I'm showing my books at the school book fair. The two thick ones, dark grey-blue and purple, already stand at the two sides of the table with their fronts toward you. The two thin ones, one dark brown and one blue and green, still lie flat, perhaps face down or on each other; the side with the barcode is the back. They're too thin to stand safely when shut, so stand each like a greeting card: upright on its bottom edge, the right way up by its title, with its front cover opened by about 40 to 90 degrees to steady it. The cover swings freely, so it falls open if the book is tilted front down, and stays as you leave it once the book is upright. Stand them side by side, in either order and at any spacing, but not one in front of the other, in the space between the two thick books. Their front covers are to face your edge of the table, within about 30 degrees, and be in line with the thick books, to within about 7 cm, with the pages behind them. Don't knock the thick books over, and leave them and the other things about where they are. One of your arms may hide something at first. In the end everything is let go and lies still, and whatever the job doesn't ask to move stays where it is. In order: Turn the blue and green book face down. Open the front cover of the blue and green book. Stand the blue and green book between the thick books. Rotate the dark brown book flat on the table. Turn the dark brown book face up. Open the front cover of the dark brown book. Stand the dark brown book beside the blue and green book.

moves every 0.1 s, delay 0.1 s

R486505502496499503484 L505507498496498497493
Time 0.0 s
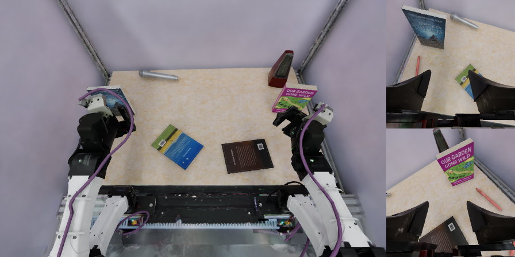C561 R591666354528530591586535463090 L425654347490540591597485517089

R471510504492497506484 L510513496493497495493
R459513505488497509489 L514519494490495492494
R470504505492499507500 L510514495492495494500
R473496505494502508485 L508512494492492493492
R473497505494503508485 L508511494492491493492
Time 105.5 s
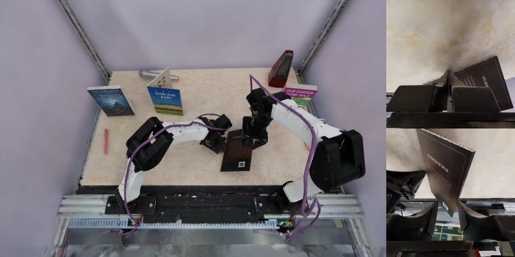C561 R550689335486599498597513479045 L526716339519597516558476578000

R466484514506501516500 L505501496498501498500
R467485514506500516500 L505501495498501498500
R465485514506500517500 L505501495498501498500
R464484514506500518500 L505501495497501498500
R464485514506500518500 L505501495497501498500
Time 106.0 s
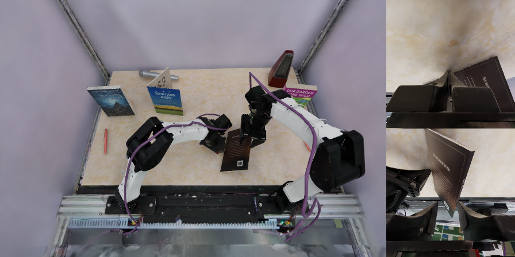C561 R548687335484599498596515479045 L526716339519597516558476578000

R465487514506500517500 L505501495498501498500
R466488513506499517500 L505501495498501498500
R468489513506499516500 L505501495497501498500
R469490513506499516500 L505501495497501498500
R469490513506499516500 L505501495497501497500
R469490513506499516500 L505501495498501498500
R469490513506499516500 L505501495498501498500
R469490513506499516500 L505501495497501498500
R472492513508499514495 L505501495497501493500
R475493514510498512495 L505501496496501488500
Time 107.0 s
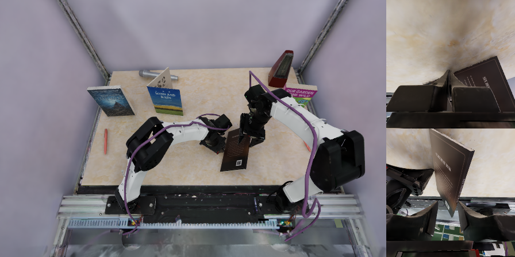C561 R547686336482598499596517478045 L526716339519597516558476578000

R475494512507498511491 L505501495495502484500
R475496510505499510493 L505501496494502483500
R475497510503499510490 L506501495494503485500
R473497510502499509494 L505501495496503487500
R471497510502499509491 L502500496492503491500
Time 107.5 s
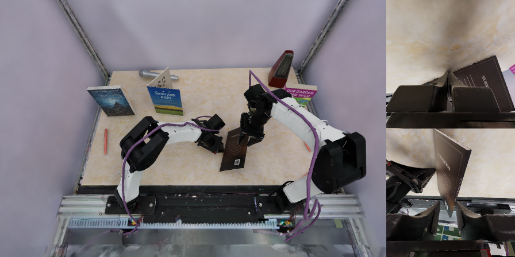C561 R545684336481598501596519480033 L526715339534593513552470580000

R470499510502500508494 L499499497488503493500
R470500510502500508493 L497493497489502492500
R470502510501500507500 L496487495491502489500
R470503510501500506500 L495477495494501485500
R470505510501500505500 L495468494495500480500
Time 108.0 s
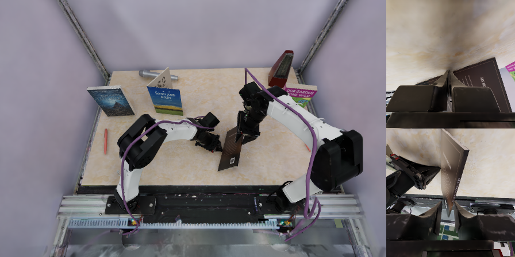C561 R539682337479598501596521480026 L524715340541591507548472583000

R470506510501501504500 L495460496496499477500
R472506510501501503500 L500451500498498474500
R475506511502501503500 L506448505499498472500
R477506511502501502500 L509449506499499473500
R478505512503501502500 L511455506499500476500
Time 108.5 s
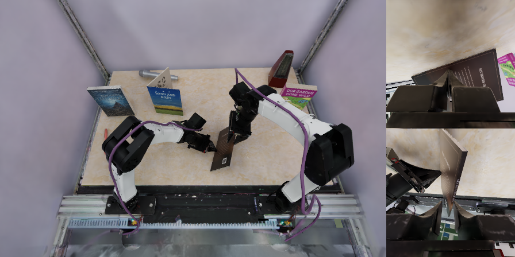C561 R532683337478597498596521480025 L518709339555583506538469587000

R477504512503501502500 L511460505498501479500
R477504512504501503500 L512465503499502483500
R477505512504501503500 L512468502500503485500
R480506511504501503500 L512470501502504487500
R479507511504501504500 L512471500502504488500
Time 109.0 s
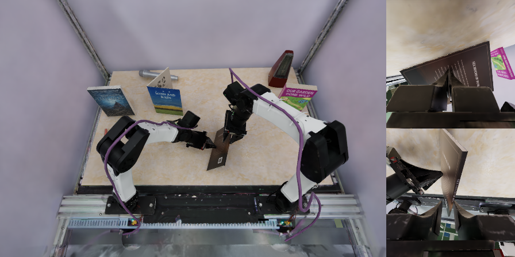C561 R528682338479598498596521479025 L517706340562579505533469589000

R477507511504501505500 L513471500502504488500
R475507511504501506500 L513471500503504489500
R473507512504500507500 L512473499502504489500
R472507512504500508500 L511478498501504491500
R473507512504500508500 L509485497500504493500
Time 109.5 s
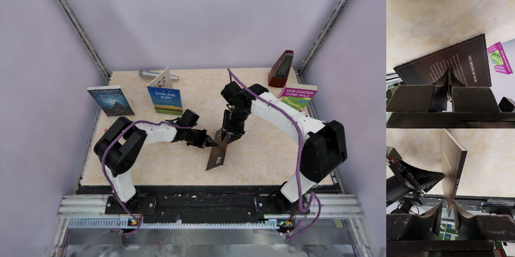C561 R526681338479598499595521478025 L518702341565575507531465588000

R474508512504500508500 L508488496500504494500
R474508512504500508500 L508488496500503494500
R475508512504499508500 L507489496500503495500
R475508512504499508500 L507490496500503496500
R475508512504499508500 L507490496500503496500
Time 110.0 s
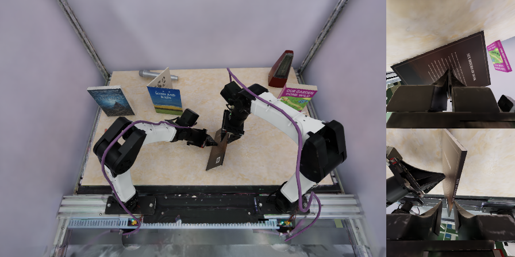C561 R526681338478598499595521478025 L519701341567574506531465588000

R475508512504499508500 L507491496500503496500
R475508512504499508500 L506491497500503496500
R475508512504499508500 L506491497500503496500
R475508512504499508500 L506492497500503496500
R475508513504499508500 L506492497500503497500
R475508513504499507500 L506492497500503497500
R475508512504499507500 L506493497500502497500
R475506516507499508500 L504494497500502497500
